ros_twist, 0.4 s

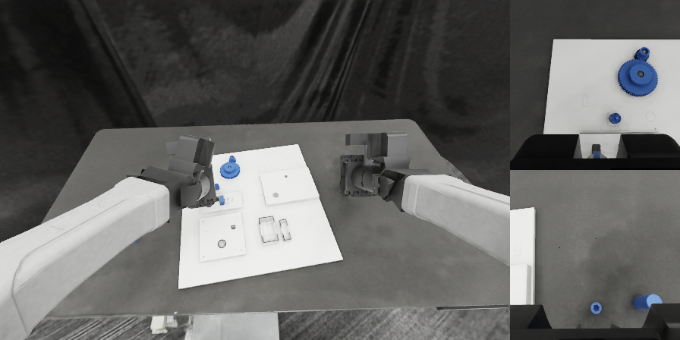R 465 -278 31, 67 -5 -74, -6 -100 1, 33. L 449 109 48, 61 5 -79, 9 -100 1, 6. Camera 157 -11 544, 61 -2 -79, -6 -100 -2

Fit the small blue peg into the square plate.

right_twist: {linear: {x: 0.014, y: -0.002, z: -0.017}, angular: {x: 0.00, y: -0.01, z: -0.01}}
right_gripper: {position: 0.033}
left_twist: {linear: {x: -0.001, y: 0.000, z: -0.012}, angular: {x: 0.01, y: 0.03, z: 0.00}}
left_gripper: {position: 0.000}
